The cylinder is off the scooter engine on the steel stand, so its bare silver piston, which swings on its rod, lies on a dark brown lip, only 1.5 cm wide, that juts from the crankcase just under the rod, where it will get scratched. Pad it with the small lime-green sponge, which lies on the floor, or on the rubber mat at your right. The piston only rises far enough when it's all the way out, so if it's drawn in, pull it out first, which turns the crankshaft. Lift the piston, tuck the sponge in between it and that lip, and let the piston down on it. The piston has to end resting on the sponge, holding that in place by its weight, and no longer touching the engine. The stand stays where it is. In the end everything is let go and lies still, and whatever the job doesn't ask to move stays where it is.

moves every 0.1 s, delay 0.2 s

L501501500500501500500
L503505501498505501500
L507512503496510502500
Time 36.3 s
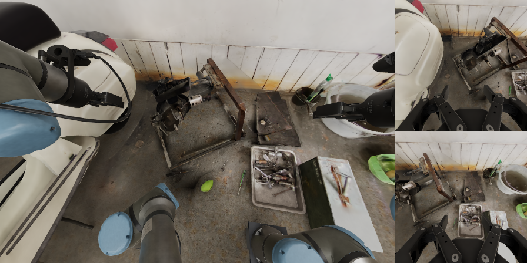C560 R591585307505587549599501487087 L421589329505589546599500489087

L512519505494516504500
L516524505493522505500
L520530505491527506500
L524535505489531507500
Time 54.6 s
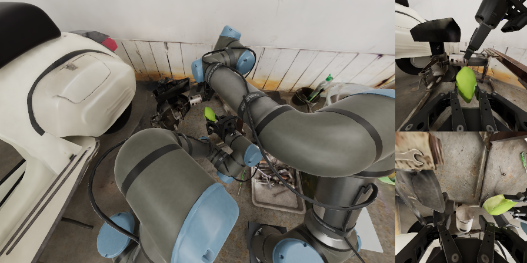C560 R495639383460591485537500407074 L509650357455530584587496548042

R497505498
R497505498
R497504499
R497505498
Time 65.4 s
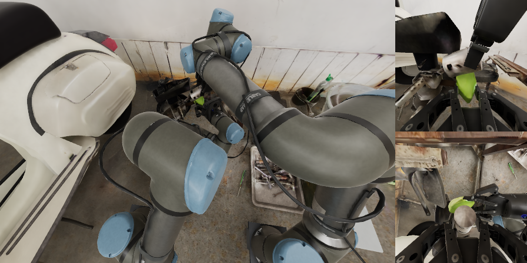C560 R495628381474596489536499407054 L495645381454526585587496548041

R500497500
R500497500
R500497500
R500497500
R500497500
R500497500
R500497500
R500497500
R500497500
R500497500
R500497500
R500497500
R500497500
R501500501499500504490
R501503501498500508490
R502505501497500510490
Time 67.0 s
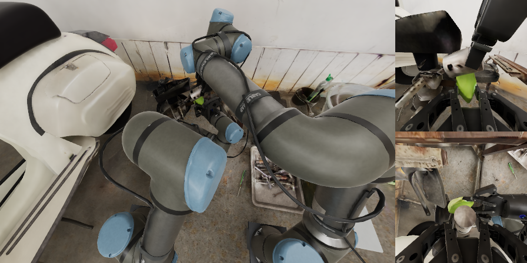C560 R495628381473596489536499407054 L494646382454527585587496548041

R502505501498500506490
R502505501498500504490
R502505501498500504490
R502507501498500505490
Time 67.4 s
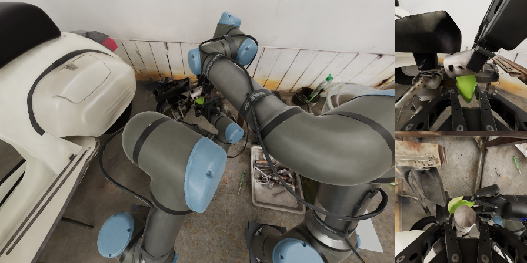C560 R496629382465593487536500407054 L494646382454527585587496548041

R502506501498500504490
R502506501498500504490
R501505501498500503490
R501505501498500503490
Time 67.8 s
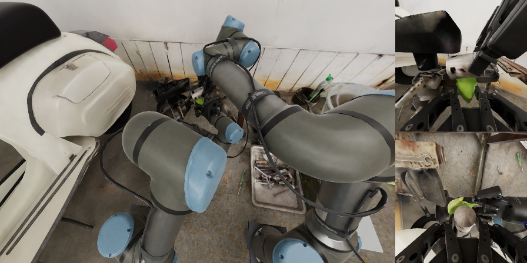C560 R496630382460590485536500407054 L494646382454527585587496548041

R501504501498500503490
R500503500
R500502500
R500503500499500502490
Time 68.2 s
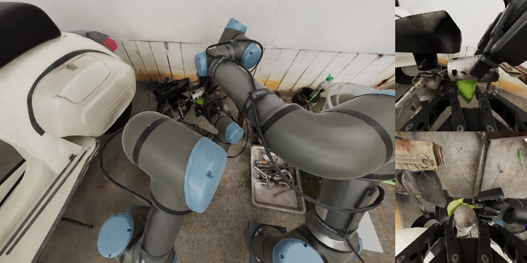C560 R497632382456588483536500407054 L494646382454527585587496548041

R500504500499500503490
R500504500499500504490
R500504500499500503490
R500504500498500503490
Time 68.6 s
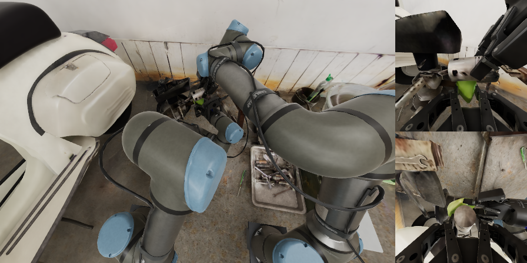C560 R497632382454587482536500407054 L494646382454527585587496548041

R500504500498500503490
R500504500498500503490
R500504500499500503490
R500504500499500503490
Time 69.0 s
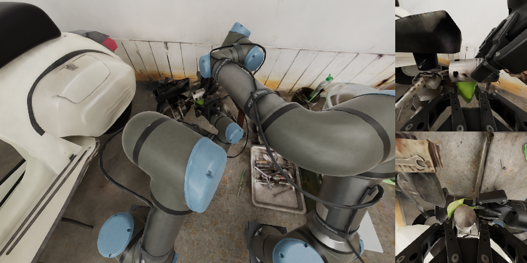C560 R497633383451585481536500407054 L494646382454527585587496548041

R500504500
R500502500
R500502500
hold
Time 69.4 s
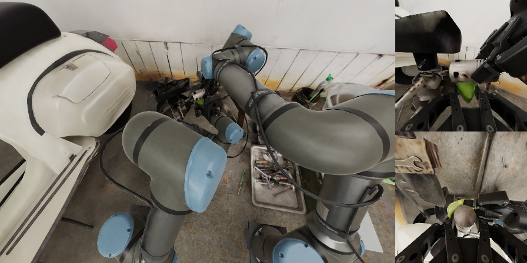C560 R497634383448583481536501407054 L494646382454527585587496548041

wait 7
R500501500499500500516
R500501500499500500516
R500501500499500500516
R500500500500500500510
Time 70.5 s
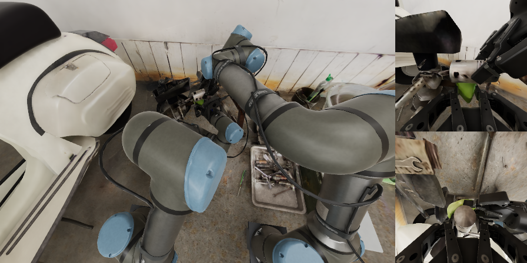C560 R497634383448583480536500407057 L494646382454527585587496548041

hold
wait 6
R501494501501500498500
R503488501502500497500
R504483502502500495500
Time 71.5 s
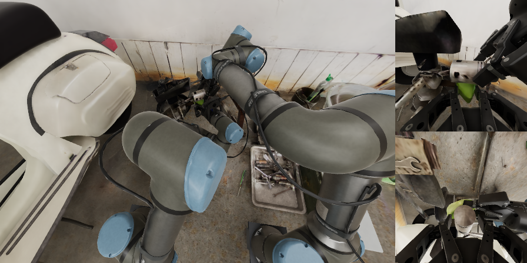C560 R497635383448583480536500407070 L494646382454527585587496548041

R504483502502500495500
R504483502502500495500
R504483501502500495500
R504482501502500495500
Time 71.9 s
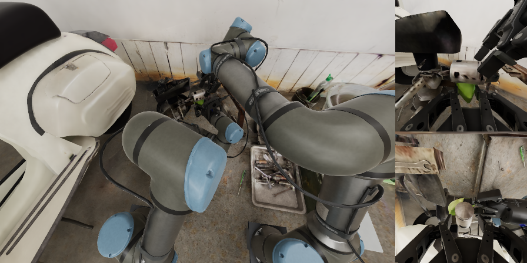C560 R499630383453586481536499407070 L494646382454527585587496548041

R504482502502500495500
R503488501502500497500
R501494501
hold
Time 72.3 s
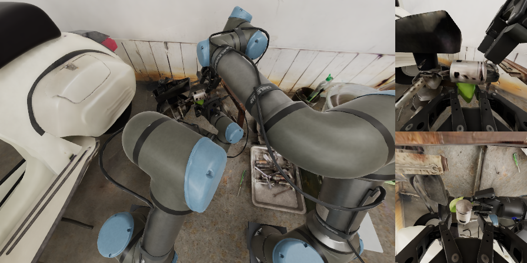C560 R500624384458589483536499407070 L494646382454527585587496548041

hold
hold
L500500500501500500539
L500500500501500500539
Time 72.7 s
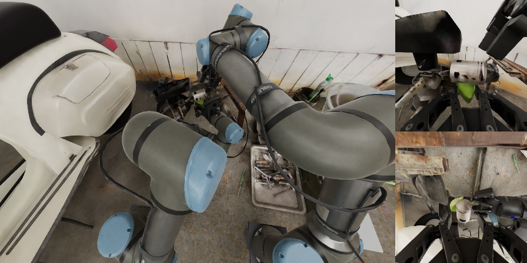C560 R501623384459590484536500407070 L494646382454527585587496548041

L500501500500500500539
L500501500499500500530
L500500500500500500518
L500499500501500500505
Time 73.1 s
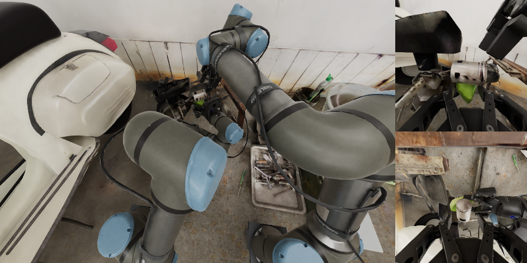C560 R501623384459590484536500407070 L494646382454526585587496548069

hold
hold
hold
hold
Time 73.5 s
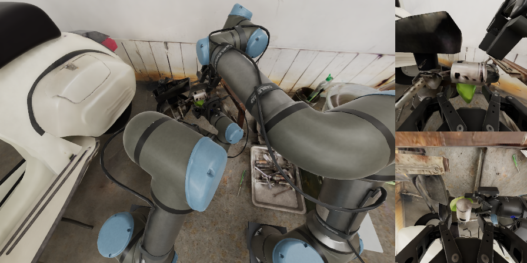C560 R501623384459590484536500407070 L494646382454526585587496548080

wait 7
L512501481
L531501444
L537500429
L523497453
L506498486
hold
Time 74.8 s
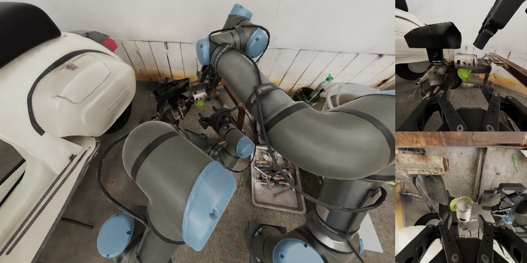C560 R501623384459590484536500407070 L504646365454526585587496548080

hold
hold
hold
hold
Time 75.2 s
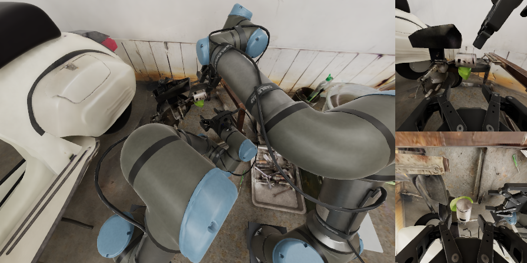C560 R501623384459590484536500407070 L504646363454526585587496548080

hold
hold
hold
hold
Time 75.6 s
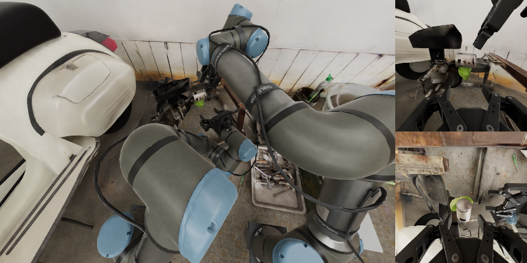C560 R501623384459590484536500407070 L504646363454526585587496548080

hold
hold
hold
hold
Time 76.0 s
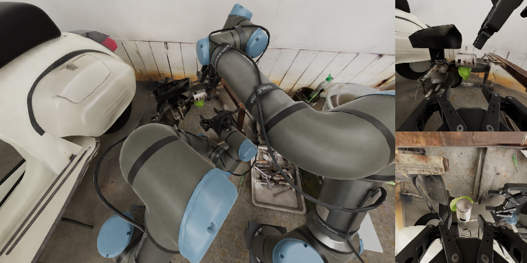C560 R501623384459590484536500407070 L504646363454526585587496548080

done
